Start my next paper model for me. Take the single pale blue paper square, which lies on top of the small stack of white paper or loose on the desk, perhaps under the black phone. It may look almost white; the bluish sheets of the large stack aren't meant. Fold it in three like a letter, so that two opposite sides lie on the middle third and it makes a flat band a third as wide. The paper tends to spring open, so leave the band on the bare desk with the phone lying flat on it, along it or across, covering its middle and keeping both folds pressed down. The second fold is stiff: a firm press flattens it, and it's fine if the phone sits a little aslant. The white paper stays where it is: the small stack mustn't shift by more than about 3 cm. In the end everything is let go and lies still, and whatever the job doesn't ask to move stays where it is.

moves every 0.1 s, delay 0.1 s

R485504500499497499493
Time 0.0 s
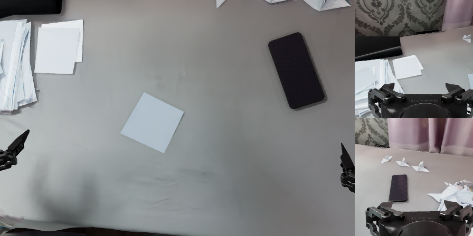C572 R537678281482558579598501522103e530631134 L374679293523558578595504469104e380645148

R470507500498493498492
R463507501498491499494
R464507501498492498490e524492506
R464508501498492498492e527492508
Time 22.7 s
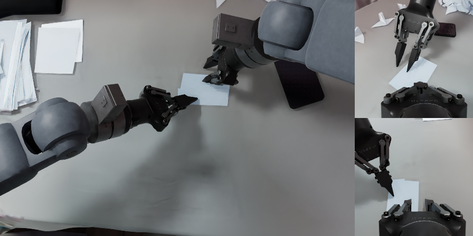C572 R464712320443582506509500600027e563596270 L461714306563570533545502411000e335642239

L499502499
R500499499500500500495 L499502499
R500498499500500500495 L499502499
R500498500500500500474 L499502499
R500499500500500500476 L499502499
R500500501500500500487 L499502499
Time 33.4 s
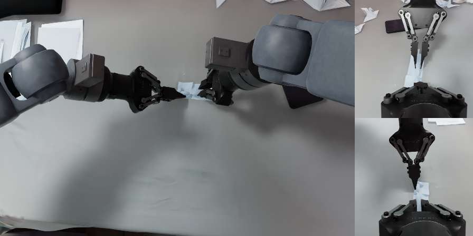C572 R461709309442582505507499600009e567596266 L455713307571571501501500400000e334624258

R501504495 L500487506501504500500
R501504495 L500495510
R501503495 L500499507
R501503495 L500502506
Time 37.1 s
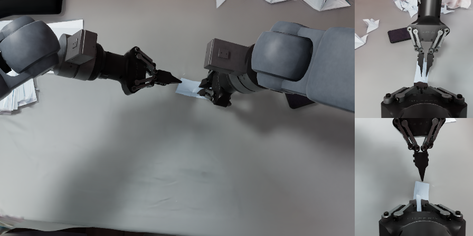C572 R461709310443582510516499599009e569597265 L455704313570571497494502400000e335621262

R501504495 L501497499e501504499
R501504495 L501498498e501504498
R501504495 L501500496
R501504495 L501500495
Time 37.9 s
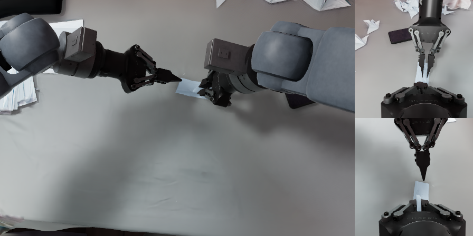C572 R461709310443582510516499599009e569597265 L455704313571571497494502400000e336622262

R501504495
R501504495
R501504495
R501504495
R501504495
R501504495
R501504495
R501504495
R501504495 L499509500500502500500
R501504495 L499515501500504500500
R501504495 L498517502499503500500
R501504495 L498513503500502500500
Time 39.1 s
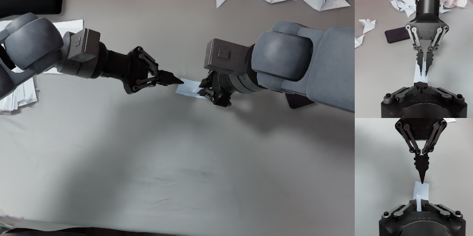C572 R461709310443582510516499599009e569597265 L455707312571570493490501401000e337623263

R501504495 L498512501
R501504495 L499510499
R501503495 L499508499
R501503495 L499507501
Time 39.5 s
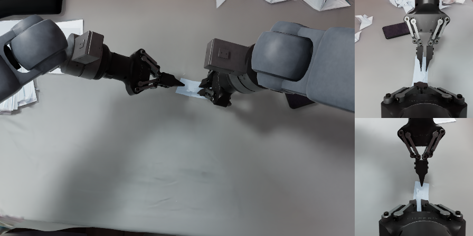C572 R461709310443582510516499599009e569597265 L455711312571570493489501401000e338625263

R501503495 L500505501
R501503495 L499506500
R501503495 L499507499
R501503495 L499507499
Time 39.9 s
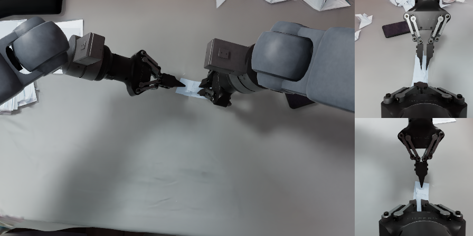C572 R461709310443582510516499599009e569597265 L455712312571570493489501401000e338625263

R501503495 L499505500
R501503495 L499504500
R501503495 L499504500
R501503495 L499503500
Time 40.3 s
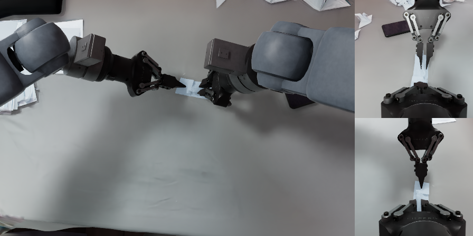C572 R461709310443582510516499599009e569597265 L455713312571570493489501401000e338625263

R501503495 L499503500
R501503495 L499503500
R501503495 L499502500
R501503495 L499502500
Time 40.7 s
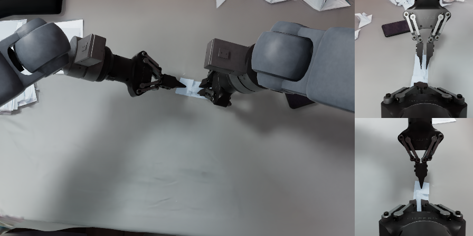C572 R461709310443582510516499599009e569597265 L455713312571570493488501401000e339625263

R501503495 L499502500
R501503495 L499502500
R501503495 L499502500
R501503495 L499502500
R501503495 L499502500
R501503495 L499502500
R501503495 L499502500
R501503495 L499502500
R501503495 L499502500
R501503495 L499502500
R501503495 L499502500
R501503495 L499502500
R501503495 L499502500
R501503495 L499502500
R501502497499500499514 L499502500
R500501499499500499510 L499502500
R502490501499500500514 L499502500
R503478503500500500508 L499502500
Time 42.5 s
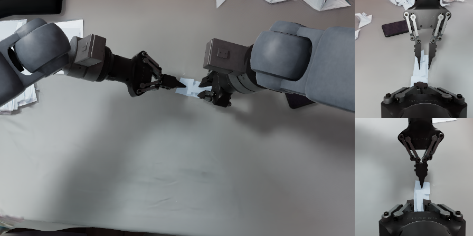C572 R462709310444582509516500599020e569596264 L455713312571570493489502401000e339625263

R510481505498507497513 L498502500
R515488504495513495509 L498502499
R521495503494515494513 L498502499
R522496504495516494509 L499503499
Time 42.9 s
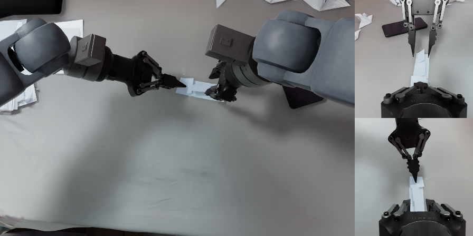C572 R470704312452587512532505595034e572593261 L455713312571570493489502401000e339625263

R522497504495516494514 L499503499
R522498503494516494510 L498503499
R523498504494516493513e499487501 L498503499
R523498504494516493509e497484504 L498503499
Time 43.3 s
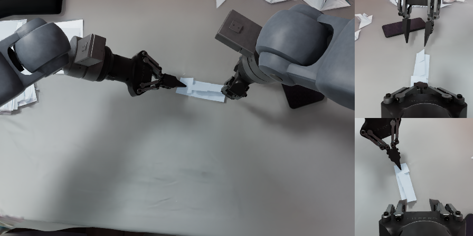C572 R480704313464592514555509583049e573591259 L455713312571570493488502401000e339625263

R524498506495515493513 L498503499
R523499506495515493509 L498503499
R525499506495516493513e488472512 L498503499
R525498507495516493509 L498503499
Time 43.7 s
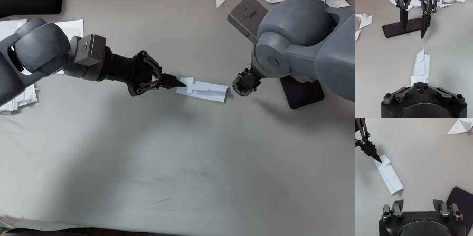C572 R491704314477597511574510566064e571584262 L455712312571570493488502401000e339625263

R527498508495516492513 L498503499
R525499506494516492509e485478512 L498503499
R514499506497509495506e486479510 L498503499
R513499507499507496509 L498503499
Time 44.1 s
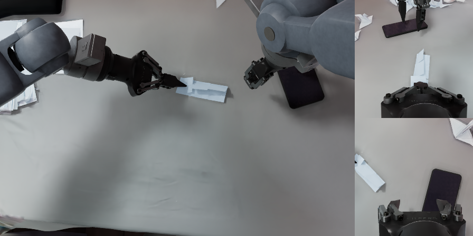C572 R500704316489599507587506550076e566576266 L455712312571570493489502401000e339626263

R515499504497510496508 L498503499
R516499505497510496506e486483508 L498503499
R508499504499505498500e483479509 L498503499
R507498504499504498508 L497503499
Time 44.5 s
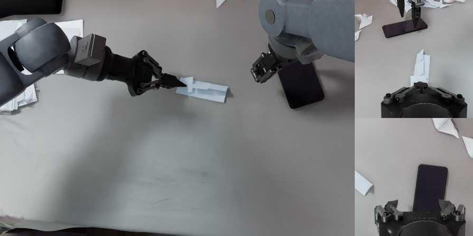C572 R505704316494600504592504539084e562571269 L455712312571570493489502401000e339626263

R507499502498506498508 L497503499
R508499504499505497506e484485507 L498503499
R507500503499504498500e480481509 L498503499
R506499504499504498500 L497503499
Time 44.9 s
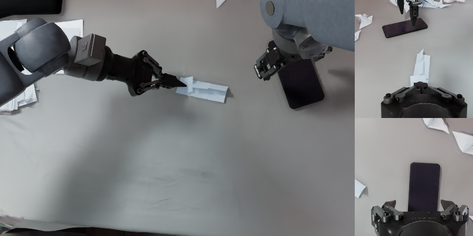C572 R508704317498600501595502532091e557566272 L455712312571570493489502401000e339626263

R507499503499504498500 L497504499
R506499502499504498500 L498504499
R504499502500503499500e482485506 L498503499
Re483485506 L497503499
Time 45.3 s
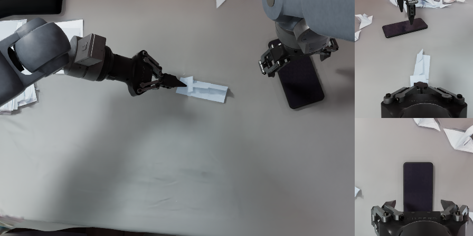C572 R511705317500600499596500527091e553563273 L455712312572570493488502401000e339626263

R501498502 L497504499
L498503499
R497500500 L497503499
L497504499
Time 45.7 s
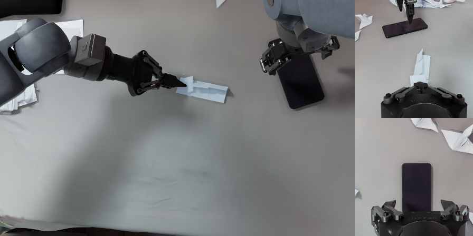C572 R511704318500600500596500527091e550560274 L455712312572570493488502401000e339626263

L498504499
L497503499
L497503498
L497503498
L498503498
L498503498
L498503498
L498503498
L498503498
L498503498
L498503498
L498503499
L498503499
L497503499
L497503499
L498503499
L498503499
L498503499
L497503499
L497503499
L498503499
L498503499
L498503499
L498503499
L498503499
L498502499
L498502499
L498502499
L499502499
R500507501500500500496 L499502499
R499512502 L498502499
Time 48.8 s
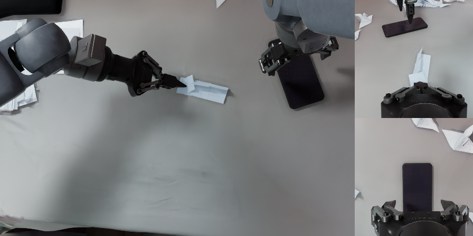C572 R511705318500600500596500527091e549560275 L455713312571570493489502401000e339626263

R500514502e486503510 L498502499
R500511503500499500500e483499509 L499502499
R502508503 L499502499
R503506503 L498502499
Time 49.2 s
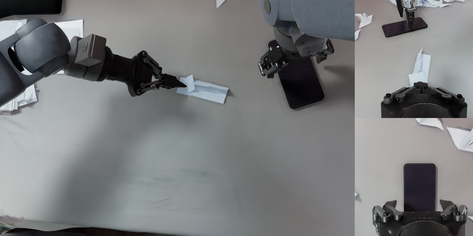C572 R510709318500600500596500528088e545561278 L455713312571570493489502401000e339626263

R502507500 L498502499
R501508500e486498506 L499502499
R501508500e483497507 L499502499
R502504502 L498502499
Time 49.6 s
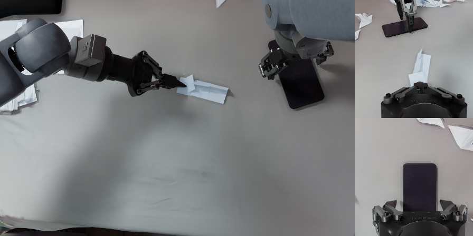C572 R510712318500600500596500528088e543562279 L455713312571570493489502401000e339626263

R502501502500500499460 L498502499
R501500501500500500460 L499502499
R501500501500500500460 L499502499
R501501501500500500460 L498502499
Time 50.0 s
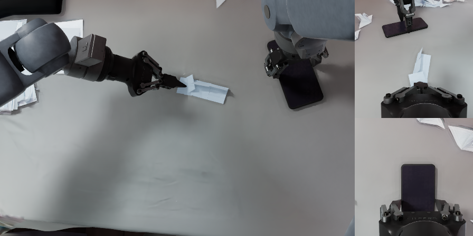C572 R510712319500600500596500528070e541561280 L455713312571570493489502401000e339626263

R501501500500500500460 L498502499
R501501500500500500460 L499502499
L499502499
L499502499
L498502499
L498502499
L499502499
L499502499
L498502499
L498502499
R497484499 L499502499
R494468498 L499502499
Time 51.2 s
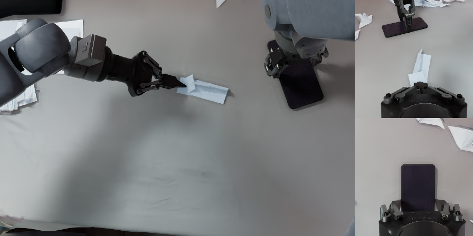C572 R510711318500600499596500528070e540560280 L455713312571570493489502401000e339626263

R480469499501505500490 L499502499
R468481498500511500490 L498502499
R474491495500507500490 L498502499
R476495499501507500490 L499502499
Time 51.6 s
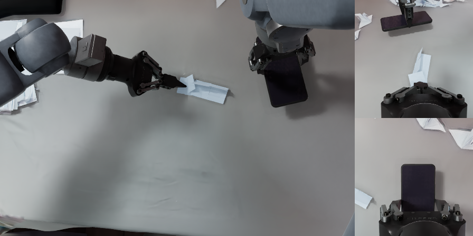C572 R503703317500600499598500518070e539556279 L455713312571570493489502401000e339626263

R470498497500512500490e519526503 L499502499
R464499496500511500490e550561498 L499502499
R462501494500512502490 L498502499
R459501494500514503490 L498502499
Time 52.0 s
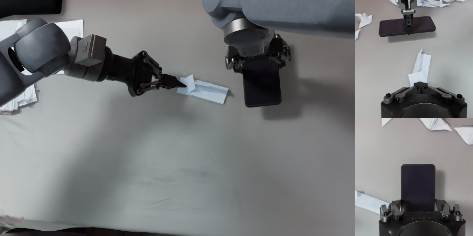C572 R492702317503600500600497503070e547569279 L455713312571570493489502401000e339626263

R461500494499513503490e515575497 L499502499
R462500495499513502490 L499502499
R461500496500513501490 L499502499
R462499495500512502490 L498502499
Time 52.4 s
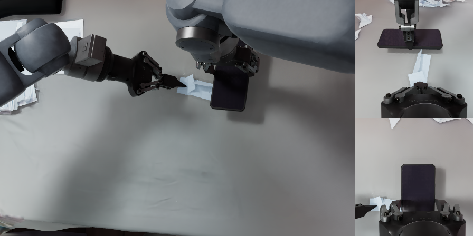C572 R475702315501600500598499481070e552597279 L455713312571570493489502401000e339626263

R469502495500510501490 L498502499
R474504497500509500490 L499502499
R484507497500505501490e490524500 L499502499
R494509498e499524495 L499502499
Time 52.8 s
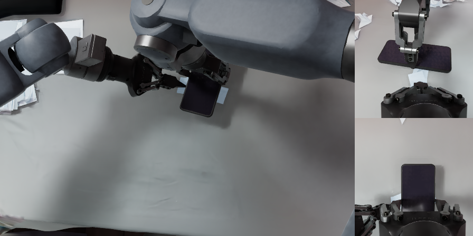C572 R465704314500600501595500470070e546606281 L455713312571570493488502401000e339626263

R498512493 L498502499
R497512489 L498502499
R497515487
R497517486e498517496
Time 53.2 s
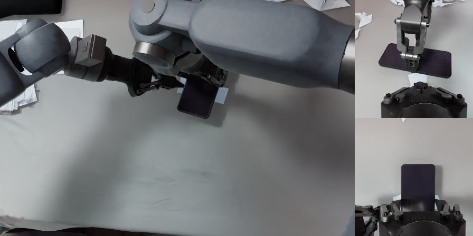C572 R465706314500600502595500468070e546611279 L455713312571570493489502401000e339626263

R497516487e498518495
R498518487
R500500500500500500490
R500500500
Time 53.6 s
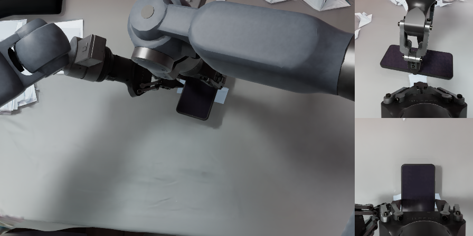C572 R464706313500600502595501468070e546613279 L455713312571570493489502401000e339626263

R501497498
R501496498
R501497498
hold
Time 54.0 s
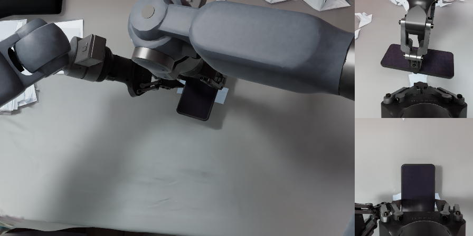C572 R465706313500600502595501468070e547613278 L455713312571570493489502401000e339626263

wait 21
R500501500
R499505498
R498508496
R498511494
R498512493498500500490
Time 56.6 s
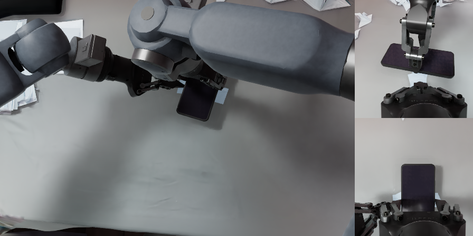C572 R465705313500600503595501468070e547613278 L455713312571570493489502401000e339626263

R498513492
R498513492
R499513492
R499512492
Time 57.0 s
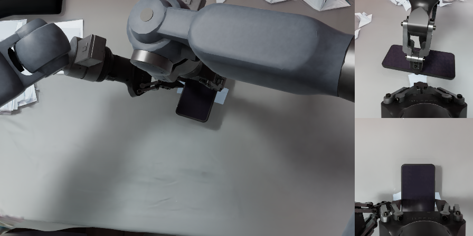C572 R464706312500600502595501468070e546614278 L455713312571570493488502401000e339626263

R500512493498499500490
R500513493e499511497
R500513493e498511497
R500513493
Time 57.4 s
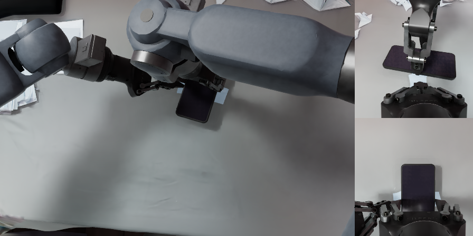C572 R464706312500600502595501469070e546614278 L455713312571570493488502401000e339626263

R500512494
R500512494
R500512494
R500512494
R500512494
R500512494
R500512495
R500512495
R501512495
R501512495
R500512495
R500512495
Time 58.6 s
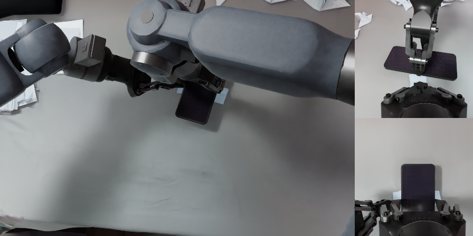C572 R464707311500600502595500469070e546615278 L455713312571570493489502401000e338626263

R501512495
R501512495
R501512495
R501513495
R501513495
R500500500
R500500500
R500500500
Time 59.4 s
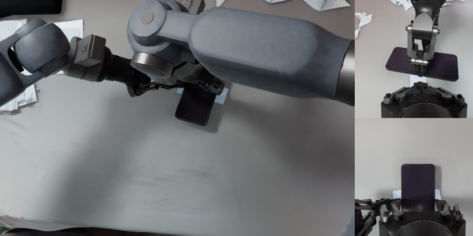C572 R463707311500600501595500469070e546616278 L455713312571570493489502401000e338626263

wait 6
R500502499
R501506498
R501510497
R501513496
R501514495
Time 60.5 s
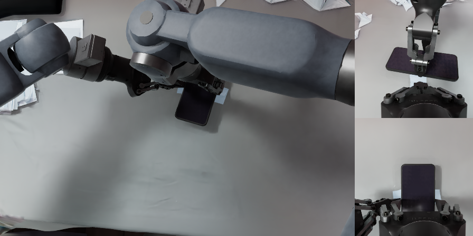C572 R463708310500600501595500469070e546616278 L455713312571570493489502401000e338626263

R502514495
R503514496
R504513498
R504511499
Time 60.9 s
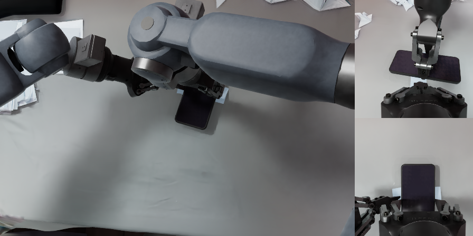C572 R463710309499600500595501469070e546617278 L455713312571570493489502401000e338626263

R504510499
R504510499
R504510499
R504510499
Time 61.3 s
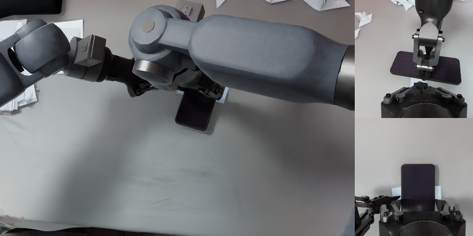C572 R463711309499600501595501470070e546617277 L455713312571570493489502401000e338626263

R504510499
R504509499
R504508499
R504510499
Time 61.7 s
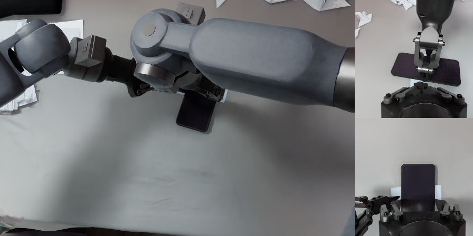C572 R463712308499600501595501470070e546618277 L455713312571570493489502401000e338626263

R504511498
R504512498
R504512498
R504511498
R504510498
R504510498
R504510498
R504510498
R504510498
R504510498
R504510498
R500500500500500500490
hold
R501500500
R501500499
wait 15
R500499500 L495493502
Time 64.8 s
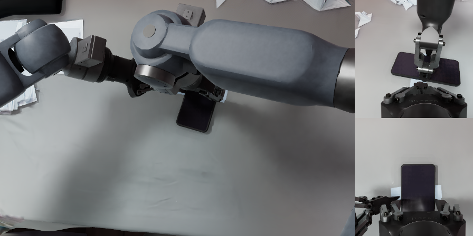C572 R463712308499600501595501470070e546618277 L455713312571570493489501401000e338625263

L490487504
R500499500500500500514 L481480508
R500498500500500500508 L477475511
R500498500500500500506 L483481510
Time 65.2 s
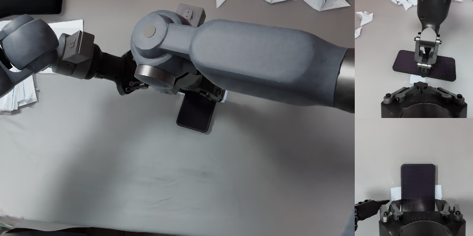C572 R463712308499600501595501470074e546618277 L448709313570571492488500401000e336622261

R499498501 L484481509
R499497501 L479478508
R499497501 L482482511
R501487501 L482481511
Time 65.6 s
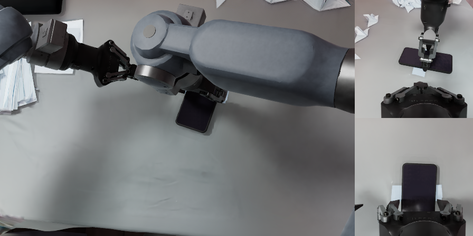C572 R463712308500600501595500470077e546617277 L439702317570571493489501401000e331617258

R502477501 L476476510
R508469500501500500508 L481482511e494497493
R511470497501500500508 L495492507e499503497
R511474497500500501506 L503499500
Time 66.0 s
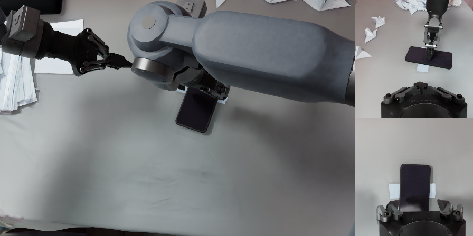C572 R466702307500600501595500469083e549613277 L433697319571571493489501401000e329615256

R505485498 L503498501
R505488500501499500508 L501497501
R506487498501499500507 L501497501
R506486499500500500505 L501498501
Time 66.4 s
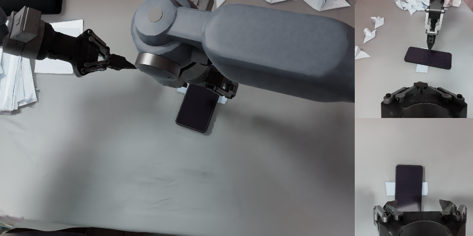C572 R469696306500600501595500469090e553610275 L433696319571570493489501401000e329616256

R504489499
R503491500
R503492500
R502493500
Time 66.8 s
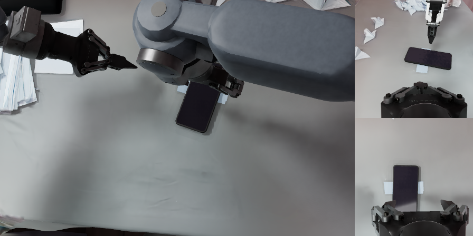C572 R471693305500600500595500469091e555608274 L433696319571570493489501401000e329616256

R502494500e504489500
R502494500e504489500
R503494501
R501496499
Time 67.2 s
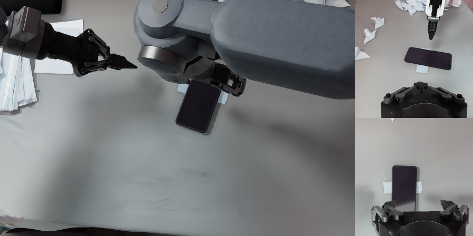C572 R472691305500600500595500469091e556605274 L433696319571570493489501401000e329616256

R500498500
hold
hold
hold
